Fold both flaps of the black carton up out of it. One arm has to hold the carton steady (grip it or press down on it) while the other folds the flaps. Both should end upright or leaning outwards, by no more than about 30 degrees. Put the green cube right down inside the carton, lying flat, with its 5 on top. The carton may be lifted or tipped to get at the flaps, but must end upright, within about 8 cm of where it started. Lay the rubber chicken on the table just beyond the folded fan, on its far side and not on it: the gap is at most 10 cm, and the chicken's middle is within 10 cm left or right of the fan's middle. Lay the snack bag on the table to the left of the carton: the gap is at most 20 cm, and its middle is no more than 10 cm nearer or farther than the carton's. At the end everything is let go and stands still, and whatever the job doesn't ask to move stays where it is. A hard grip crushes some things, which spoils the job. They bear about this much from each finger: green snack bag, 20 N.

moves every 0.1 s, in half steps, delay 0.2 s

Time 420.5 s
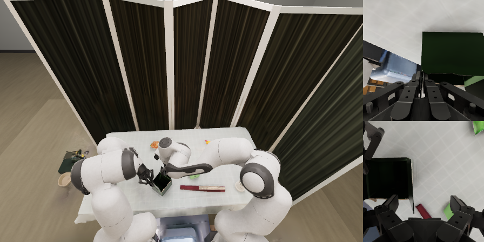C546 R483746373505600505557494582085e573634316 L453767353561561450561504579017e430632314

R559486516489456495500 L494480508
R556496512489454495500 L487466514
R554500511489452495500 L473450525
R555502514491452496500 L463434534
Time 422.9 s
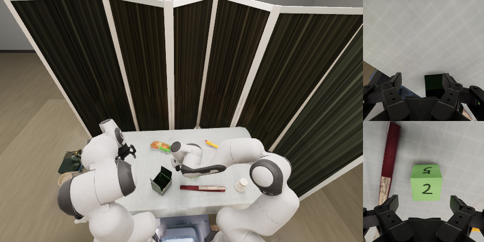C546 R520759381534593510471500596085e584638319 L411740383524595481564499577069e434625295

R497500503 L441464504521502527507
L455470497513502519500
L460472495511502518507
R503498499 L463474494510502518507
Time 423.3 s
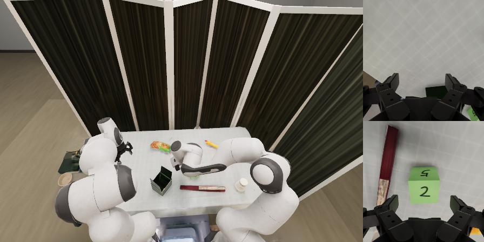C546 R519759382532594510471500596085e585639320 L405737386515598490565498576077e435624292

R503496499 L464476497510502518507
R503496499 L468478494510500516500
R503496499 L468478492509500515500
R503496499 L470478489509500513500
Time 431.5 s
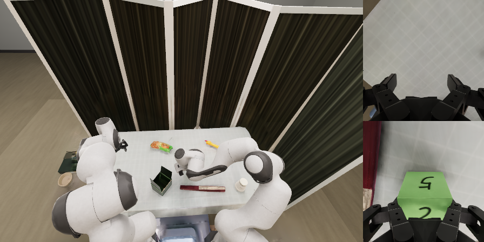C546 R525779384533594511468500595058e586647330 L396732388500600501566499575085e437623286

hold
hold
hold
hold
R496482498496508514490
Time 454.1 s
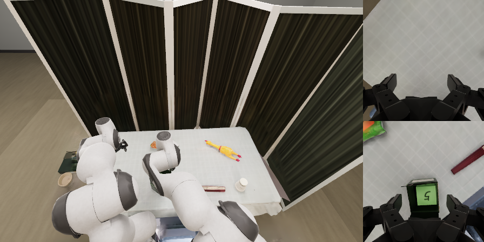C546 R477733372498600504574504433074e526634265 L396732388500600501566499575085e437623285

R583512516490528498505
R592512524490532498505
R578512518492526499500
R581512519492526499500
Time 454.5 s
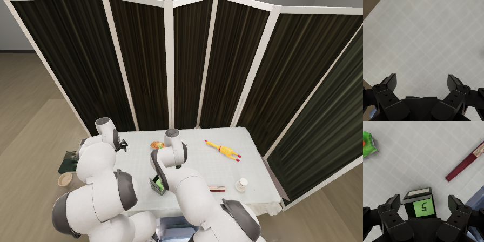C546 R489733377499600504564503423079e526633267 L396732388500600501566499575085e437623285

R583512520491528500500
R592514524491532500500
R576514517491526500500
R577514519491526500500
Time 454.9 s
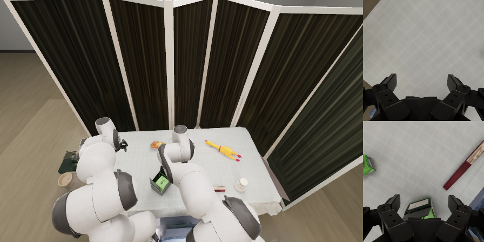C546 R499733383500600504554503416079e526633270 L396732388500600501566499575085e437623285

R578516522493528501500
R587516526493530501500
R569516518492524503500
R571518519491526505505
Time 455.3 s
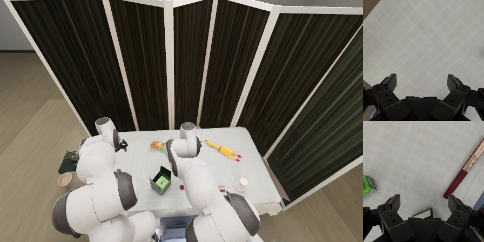C546 R509733388501600504545503411079e527632273 L396732388500600501566499575085e437623285

R573520522491528505505
R580520527492530503500
R562520519492524503500
R561518521491524505500
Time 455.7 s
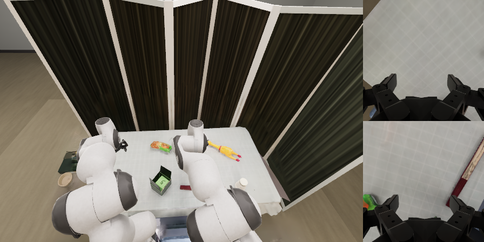C546 R522734394501600504533503406084e528632279 L396732388500600501566499575085e437623285

R561514525493526506500
R570512534493530506500
R554510527493524506500
R557510528493524506500
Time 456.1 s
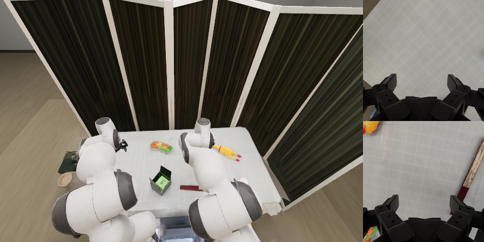C546 R533736399502600503522502402084e531631285 L396732388500600501566499575085e437623285

R561510530495526506500
R569510536495530506500
R555506525496524505500
R558504526496524505500
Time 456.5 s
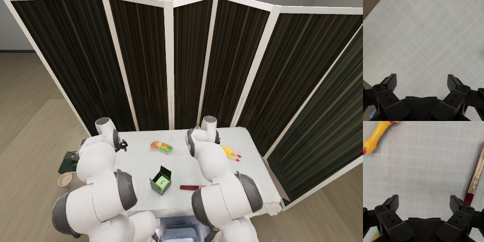C546 R543738405502600502510502401084e533631292 L396732388500600501566499575085e437623285

R559504529496526505500
R568506535496530505500
R554502527496526505500
R560502527497528503500
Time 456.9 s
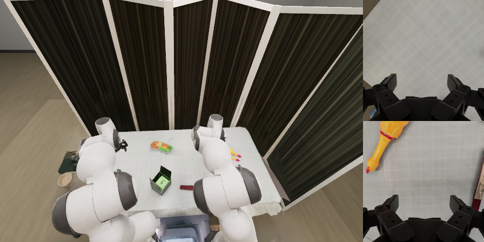C546 R552740410502600501501501400084e535632298 L396732388500600501566499575085e437623285

R562504528497530503500
R570508534496532500500
R558508526495526498500
R564510529493528497500
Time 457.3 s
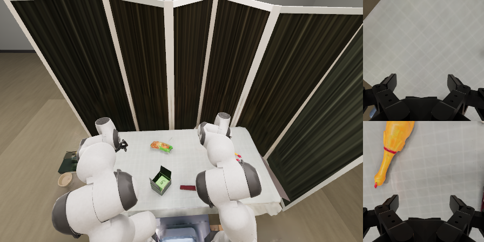C546 R562741416498600503488503401084e537634306 L396732388500600501566499575085e437623285

R565510532493528497500
R573510537495532498500
R559506529495526498500
R563504531494528499500
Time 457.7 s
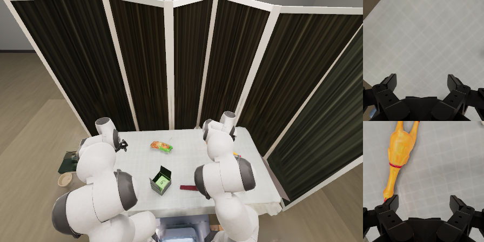C546 R573743421499600503476502403084e536638313 L396732388500600501566499575085e437623285

R566504534494530499500
R568502539494532499500
R559500534494526499500
R552500530494524499500
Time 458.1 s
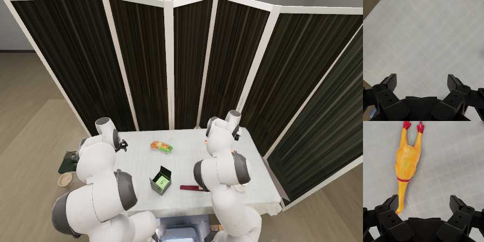C546 R583746426499600502465502406084e537643321 L396732388500600501566499575085e437623285

R543498526496522498500
R535494525496520498500
R530492520496518500500
R525490518496518500500
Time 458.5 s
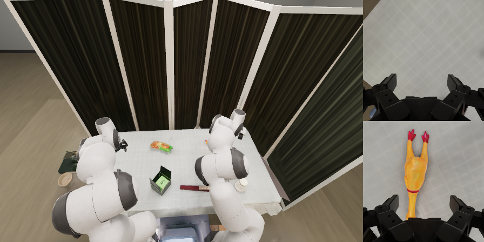C546 R591748431500600502457502410084e539648328 L396732388500600501566499575085e437623285

R522488514496516500500
R518486513496514500500
R515486511496514500500
R515486511497514501500
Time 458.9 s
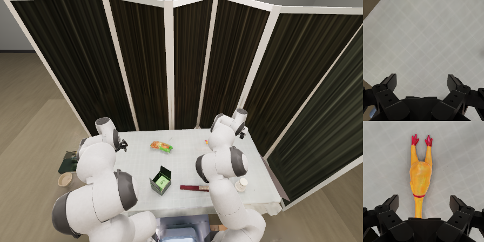C546 R595749433500600501453501412084e540650331 L396732388500600501566499575085e437623285

R516486509497514501500
R513486506497512501500
R507484503496510500500
R502482501496508500500
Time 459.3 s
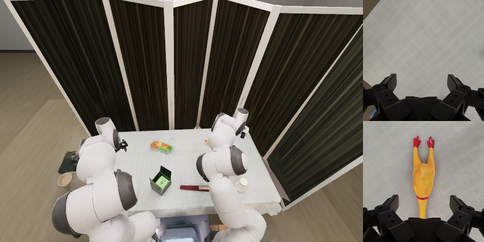C546 R597749434500600502450501413084e541652333 L396732388500600501566499575085e437623285

R499482502497508501500
R497482501497508501500
R500482500497508501500
R500482500
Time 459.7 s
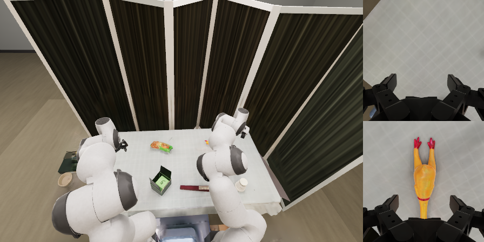C546 R597749435500600501449501414084e541652333 L396732388500600501566499575085e437623285

R503486497
R506490496
R507494494
R504498495
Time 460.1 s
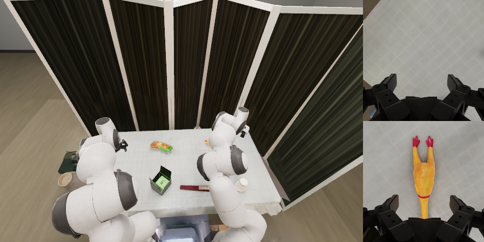C546 R597747435499600501447500415084e541652333 L396732388500600501566499575085e437623285

R502500496
hold
hold
hold
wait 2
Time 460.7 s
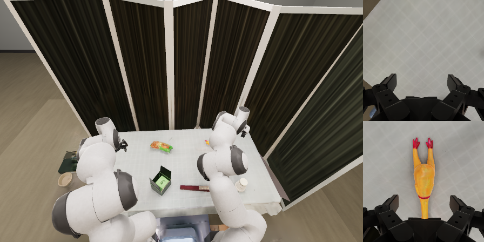C546 R598747435499600500447500415084e541652333 L396732388500600501566499575085e437623285

hold
hold
hold
hold
hold
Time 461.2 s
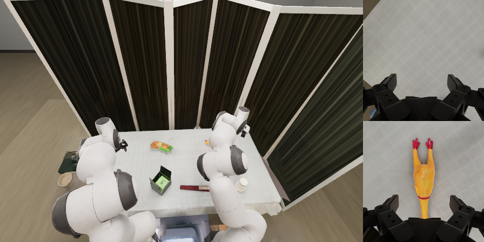C546 R598747435500600500447500415084e541652334 L396732388500600501566499575085e437623285

hold
R501530498500498500500
R501560498
R502570501
R502588505502494501500
R504598511505494502500
R505584513507494503500
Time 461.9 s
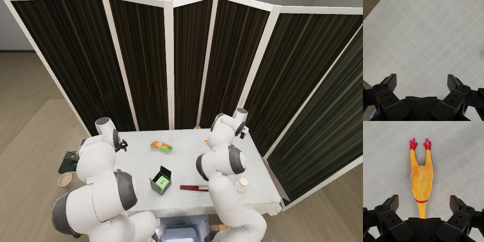C546 R597754433501600497447498415084e540655335 L396732388500600501566499575085e437623285

R506586511507494503500
R504582511508494506500
R501562512508494506500
R501558512508494506500
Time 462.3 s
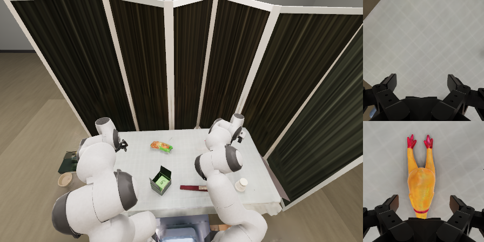C546 R598767433502600496448498415084e539660339 L396732388500600501566499575085e437623285

R501554512508496506500
R501552513508496506500
R501538513508496506500
R502534516509494504500
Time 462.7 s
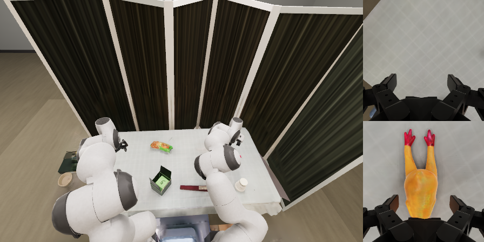C546 R598774433502600496448498415084e539664341 L396732388500600501566499575085e437623285

R501530518509494504500e500520511
R499528517511496505500e500520511
R499528517509496504500
R501526518509496504500
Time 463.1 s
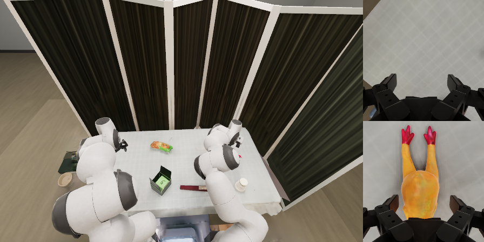C546 R598780433501600496448498415084e539666343 L396732388500600501566499575085e437623285

R501526518507494503500
R498524519509494504500
R497522521509494504500
R499516522509496504500
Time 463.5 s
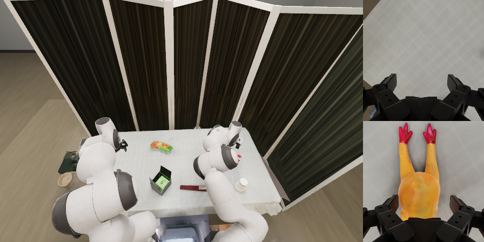C546 R598783432502600496448498415084e539668344 L396732388500600501566499575085e437623285

R499510522509496504500
R499506522509496504500
R499506522509496504500
R499506522508496506500
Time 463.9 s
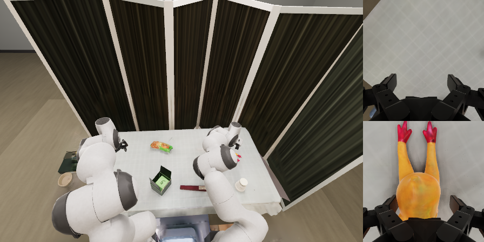C546 R598784432502600496448498414084e538669344 L396732388500600501566499575085e437623285

R501506518506496505500
R501504512505496504500e502508505
R503502508e498508504
hold
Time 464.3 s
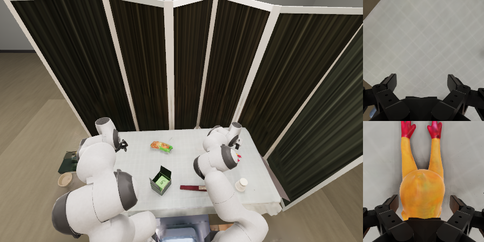C546 R598785434500600500450500414084e539670344 L396732388500600501566499575085e437623285

hold
hold
R499496497
R500496496
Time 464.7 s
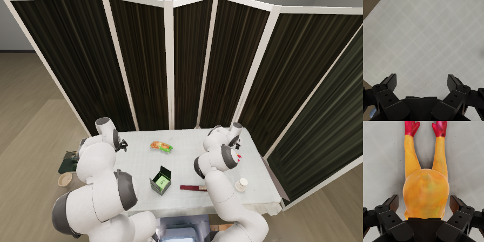C546 R598785435499600501450500413084e539670345 L396732388500600501566499575085e437623285

R500496496
R498498495
R496500494
R496500494
R496500494
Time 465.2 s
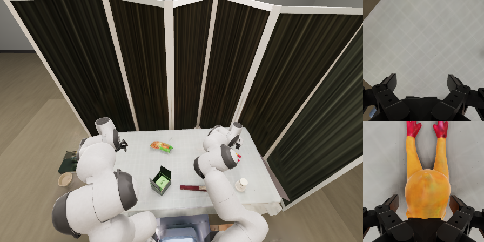C546 R598785435499600501450501413084e539670345 L396732388500600501566499575085e437623285

R498500495
hold
hold
hold
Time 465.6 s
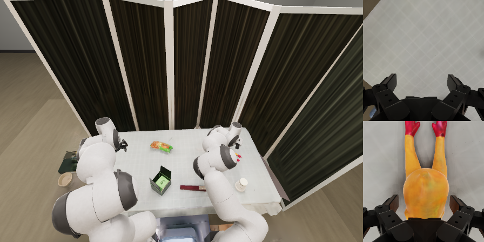C546 R598785435499600500451500413084e539671345 L396732388500600501566499575085e437623285

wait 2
R499500497500502500460
R499500497500502500460
R498500499500502500460
R500498500500500500460
R498500499500500500460
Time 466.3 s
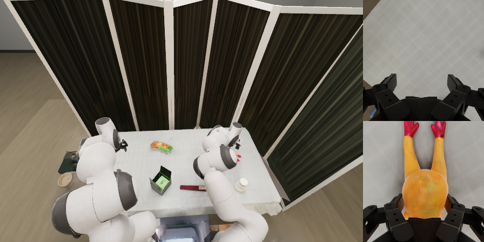C546 R598785435499600500450500413052e539671345 L396732388500600501566499575085e437623285

R498502499500500500460
R499502502500500500460
hold
hold
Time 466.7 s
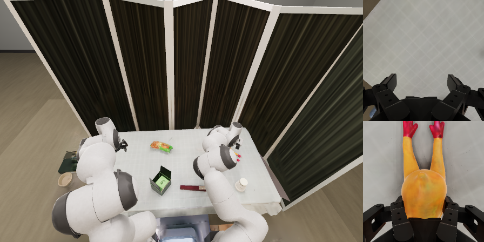C546 R598784435499600500450500413052e538670344 L396732388500600501566499575085e437623285

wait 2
R495458498
R492414494
R472404474500494500490
R452404452499488502490
R435422431498486504490
R426444416498482504490
R427458410498480504490
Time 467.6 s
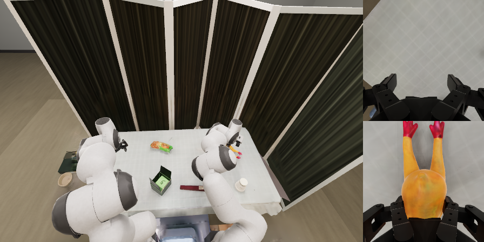C546 R594774433501600501454501411052e535664339 L396732388500600501566499575085e437623285

R433464410499478502490
R435468411500476500490
R436470414500476500490
R435470416502476501490
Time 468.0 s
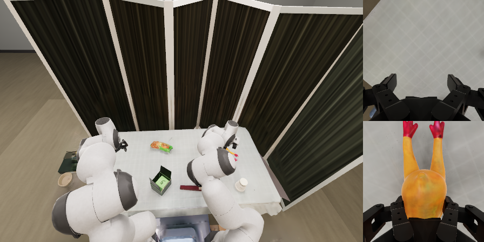C546 R582770422500600499462500407052e529655329 L396732388500600501566499575085e437623285

R434476417501476503490
R434480417501476503490
R433482419503476503490
R435488420503476503490
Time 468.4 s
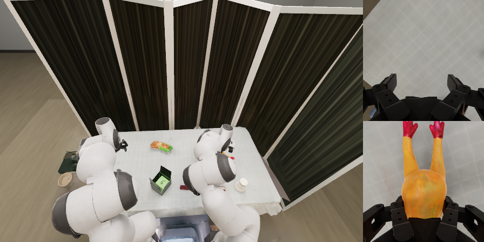C546 R572768411501600499472499404052e525648318 L396732388500600501566499575085e437623285

R435492420503476503490
R434498422500476504490
R434500422500476504490
R434502424502476505490
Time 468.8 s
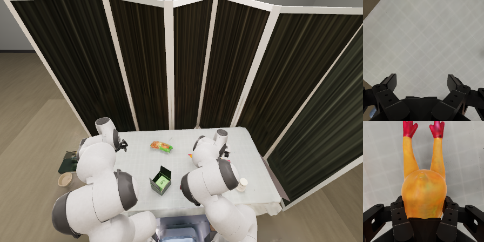C546 R561769400502600499482500402052e524642308 L396732388500600501566499575085e437623285

R435504426502476505490
R445520438502478505490
R458532452502482505490
R473538468502486505490
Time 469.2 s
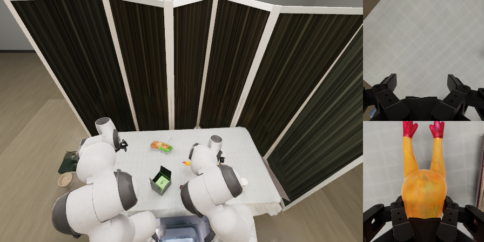C546 R551772389502600499492499400052e524639301 L396732388500600501566499575085e437623285

R481530483502492505490
R489526495504494506490
R495524506504496506490
R500522511504498506490
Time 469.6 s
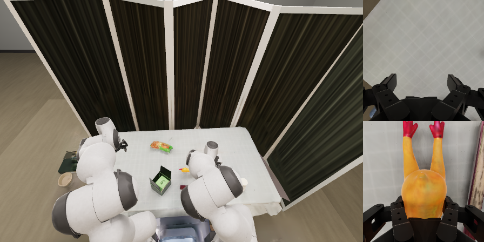C546 R547778384502600498497499400052e524639300 L396732388500600501566499575085e437623285

R501520512
R502518514
R500518515
R500518515
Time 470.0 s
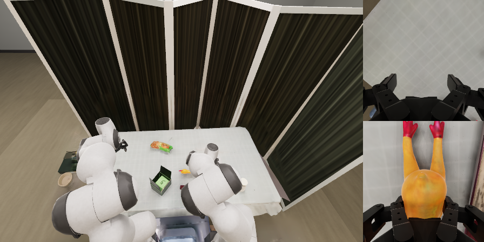C546 R547781383500600498497498400052e524639302 L396732388500600501566499575085e437623285

R501520518
R503514519
R504510520
R503504521
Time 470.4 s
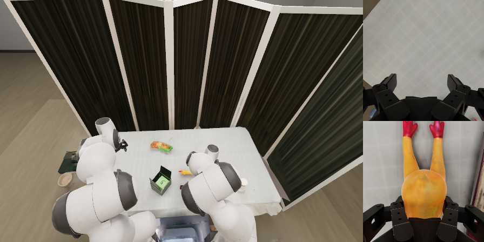C546 R547783383499600499497498400052e524640304 L396732388500600501566499575085e437623285

R503502523
R503502523
R503502523
R502502521
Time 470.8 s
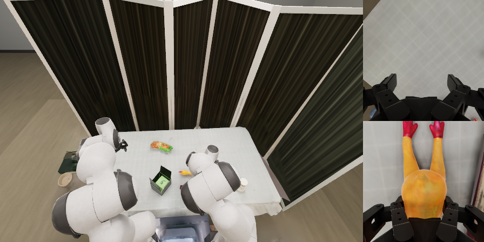C546 R547784382499600499497498400052e523640304 L396732388500600501566499575085e437623285

R502502514
R501500507
hold
hold
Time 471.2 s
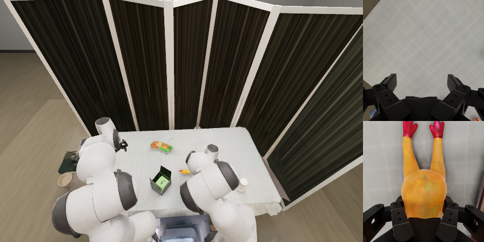C546 R547784385499600500498500400052e523641305 L396732388500600501566499575085e437623285

hold
R500500500500500500533 L523506517500498500500
R500500500500500500533 L545512536500494500500
R500500500500500500533 L567518555500490500500
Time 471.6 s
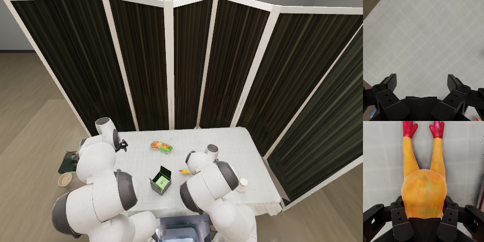C546 R547784385499600500498500400052e523641305 L396732388500600501566499575085e438623286

R500500500500500500524 L579524569500486500500
R501500498500500500512 L580532576498486499500
L576534580498484499500
L550530564496488498500
